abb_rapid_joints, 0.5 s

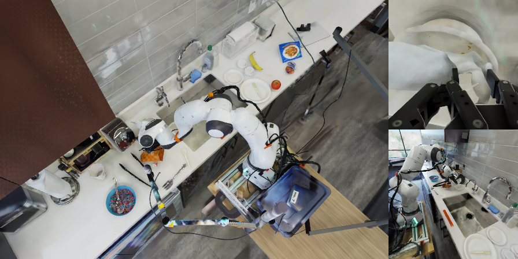R joints 33 40 6 -98 -66 141 88, 620 384 248, 56 -22 -80, 7 97 -21, 40. Camera -145 622 1713, 34 -30 -89, -65 -76 0
MoveAbsJ [32.7,39.7,6.1,-98.3,-65.8,140.9,88.2], vmax, fine, tool0;
g_MoveTo 39.5;

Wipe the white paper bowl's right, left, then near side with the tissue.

MoveAbsJ [32.6,41.8,6.8,-96.0,-63.5,138.4,86.0], vmax, fine, tool0;
g_MoveTo 4.3;
